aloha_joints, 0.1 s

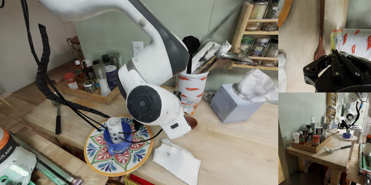R joints -28 27 -27 -123 100 134 -44, 448 -456 79, 75 -2 -66, 66 -2 75, 4. Camera 22 -546 469, 69 43 -58, 48 -87 -8
[-0.493, 0.468, -0.470, -2.148, 1.745, 2.333, -0.766, 0.05]

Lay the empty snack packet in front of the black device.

[-0.495, 0.476, -0.469, -2.137, 1.747, 2.329, -0.769, 0.00]
